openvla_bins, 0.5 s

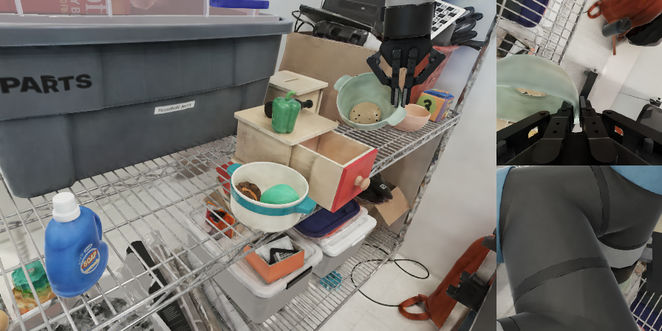R 285 -129 604, 10 90 42, 92 7 -37, 6. Camera 346, 9 -85 -51

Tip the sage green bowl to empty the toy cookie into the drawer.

121 129 110 156 142 110 0
